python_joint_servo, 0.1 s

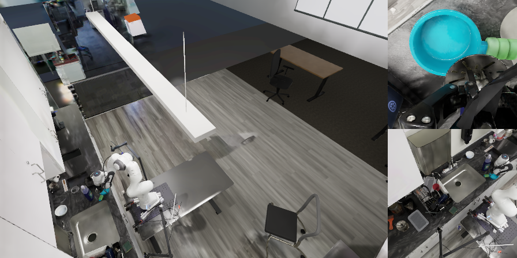R joints -100 26 46 -137 -42 163 13, 373 -399 263, 21 -12 -97, 55 84 2, 15. Camera 81 1093 2381, -38 -58 -72, -84 54 0
arm.servo_j([-1.747, 0.449, 0.802, -2.387, -0.741, 2.847, 0.229])
arm.gripper.move(0.015)

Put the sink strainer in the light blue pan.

arm.servo_j([-1.809, 0.418, 0.843, -2.388, -0.691, 2.784, 0.182])
arm.gripper.move(0.000)
